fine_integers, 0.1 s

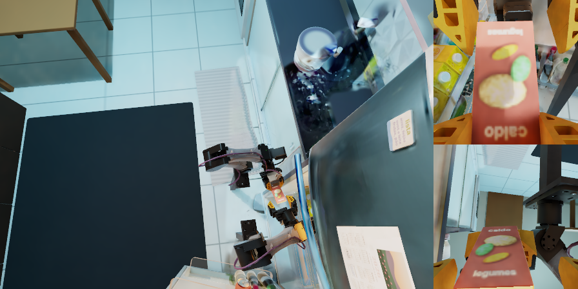R 151 -15 31, -12 83 -54, -98 -20 -8, 77. L 148 56 13, 22 -86 -45, -98 -19 -11, 42. Camera -166 -89 1248, 4 31 -95, 99 -11 0
15094,-1487,3082,-18102,14161,9011,7674,14787,5553,1304,17072,-14950,11459,4158

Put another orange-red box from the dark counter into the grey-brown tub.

16080,-1315,3412,-18155,14038,8574,7772,14793,5554,1305,17071,-14951,11462,3058
